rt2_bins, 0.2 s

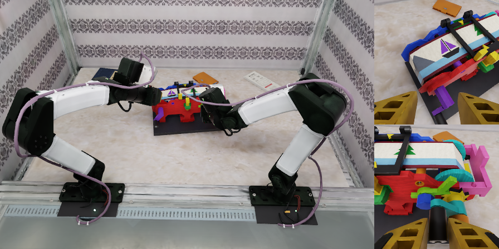R 293 -83 117, 86 13 -49, 14 -99 -2, 17. L 300 130 173, 70 -36 -61, -41 -91 7, 36. Camera -534 -14 820, 73 2 -69, 2 -100 0

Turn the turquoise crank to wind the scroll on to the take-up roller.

0 128 128 128 128 128 128 227 128 128 128 128 128 128 156
